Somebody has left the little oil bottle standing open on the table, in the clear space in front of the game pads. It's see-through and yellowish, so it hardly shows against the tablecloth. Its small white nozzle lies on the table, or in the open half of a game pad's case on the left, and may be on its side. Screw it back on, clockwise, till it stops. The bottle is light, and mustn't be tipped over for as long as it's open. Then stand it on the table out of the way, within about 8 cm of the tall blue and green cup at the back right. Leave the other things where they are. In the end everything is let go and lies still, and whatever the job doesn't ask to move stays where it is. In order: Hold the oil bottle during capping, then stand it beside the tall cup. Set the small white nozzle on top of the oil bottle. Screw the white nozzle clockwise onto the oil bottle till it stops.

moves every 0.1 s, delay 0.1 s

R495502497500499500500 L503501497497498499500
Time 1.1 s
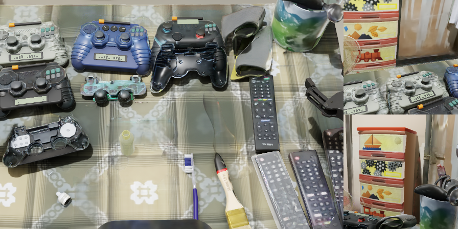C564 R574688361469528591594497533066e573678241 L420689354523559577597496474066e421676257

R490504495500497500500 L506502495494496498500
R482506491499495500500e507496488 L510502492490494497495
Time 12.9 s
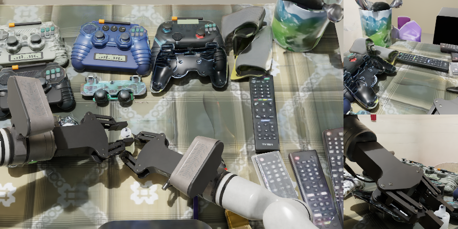C564 R484715339421536551554500584027e584674258 L486703338580550533538500407027e415673260

hold
hold
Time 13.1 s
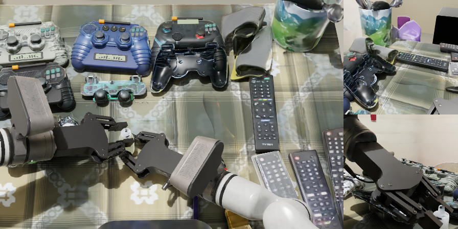C564 R484715339421536551554500584027e584674258 L486703338580550533538500407027e415672260

L500499501496497505500
L500499501492493510500
L500499500492493513500
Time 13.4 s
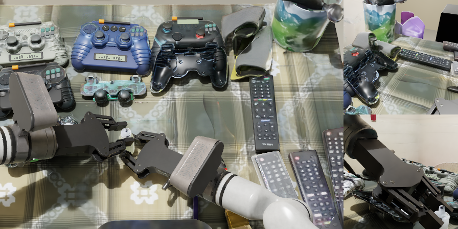C564 R484715339421536551554500584027e584674258 L486702338575557533543495410027e414671262

L498500500492493514500
L499500501492494514500
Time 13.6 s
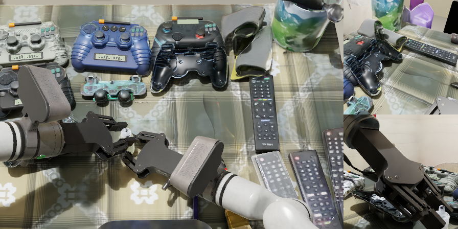C564 R484715339421536551554500584027e584674258 L486702338567566533550492413027e413670266

L499500502492494514500
L500499502492494513505
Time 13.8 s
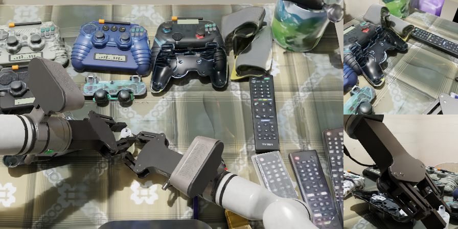C564 R484715339421536551554500584027e584674258 L485703338557577530556491418027e414666274

L500499502492494513505
L500499501492493514500
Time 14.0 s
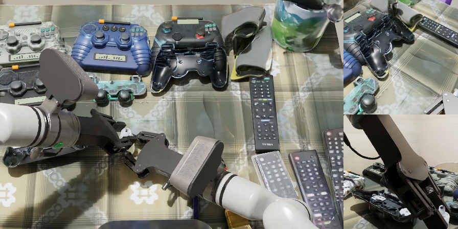C564 R484715339421536551554500584027e584674258 L485703338550582528560490421031e416664280

L500499501492493514500
L501499502491494513500
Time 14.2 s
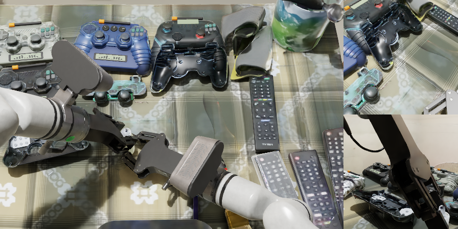C564 R484715339421536551554500584027e584674258 L485703338540588525566491426031e420660287

L501499501491493512500
L502499500491493513500
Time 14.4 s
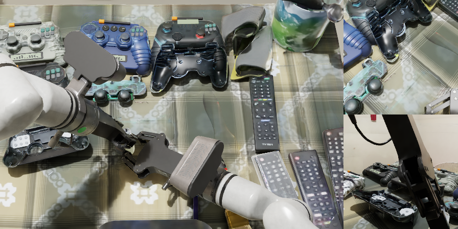C564 R484715339421536551554500584027e584674258 L485703338531593520571491431031e425655294

L501500500491494513500
L502499501491494512500
